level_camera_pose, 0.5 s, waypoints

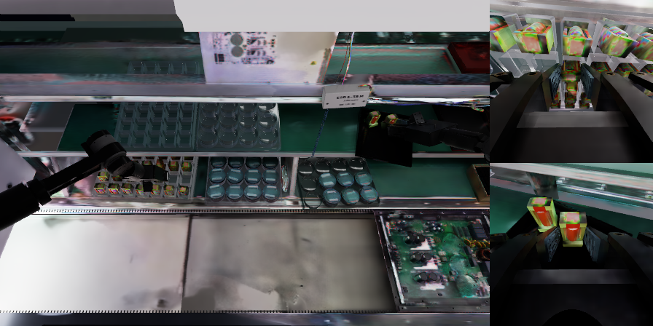R 482 805 658, -26 64 72, 94 0 34, 38. L -306 956 539, -2 91 42, -100 -1 -2, 30. Camera 1016, 0 85 53, 100 0 0
R621701414474564572594500534038 L423739385498591542400499498030

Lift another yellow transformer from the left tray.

R624693407474564572594500534040 L423725382498591542400499497028
